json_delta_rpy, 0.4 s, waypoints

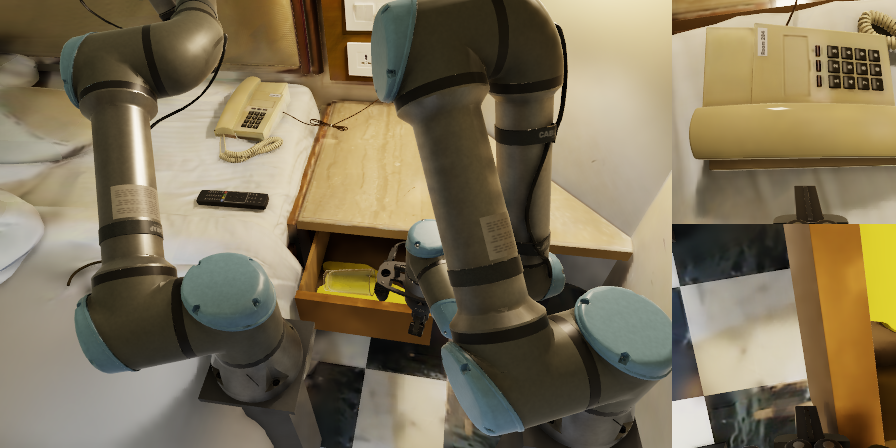R 207 -17 97, 5 2 -100, 98 -17 5, 0. L 757 580 379, -6 -37 -93, -99 14 0, 0. Camera -328 2 1023, 65 17 -74, 17 -98 -8

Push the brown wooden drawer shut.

{"right": {"position": {"x": 22.6, "y": -1.0, "z": 0.2}, "rotation": {"roll": 2.0, "pitch": -3.9, "yaw": -6.0}}, "left": {"position": {"x": 0.0, "y": 0.3, "z": 0.1}, "rotation": {"roll": 0.3, "pitch": 0.1, "yaw": 0.0}}}
